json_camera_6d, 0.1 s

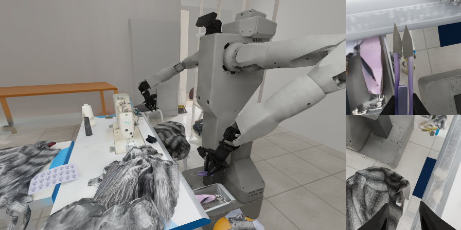R -159 -42 1410, 43 90 -5, -73 31 -60, 35. L 162 260 781, -44 83 33, -15 -43 89, 19. Camera 537, 0 -94 -34
{"right": {"position": [-0.159, -0.042, 1.410], "rotation": [0.529, -0.295, -0.796, -0.732, 0.315, -0.604], "gripper": 0.035}, "left": {"position": [0.162, 0.260, 0.781], "rotation": [-0.885, -0.344, -0.313, -0.147, -0.430, 0.891], "gripper": 0.019}}

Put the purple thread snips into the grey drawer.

{"right": {"position": [-0.168, -0.044, 1.425], "rotation": [0.606, -0.203, -0.769, -0.710, 0.297, -0.638], "gripper": 0.037}, "left": {"position": [0.181, 0.283, 0.758], "rotation": [-0.911, -0.272, -0.310, -0.202, -0.361, 0.911], "gripper": 0.000}}
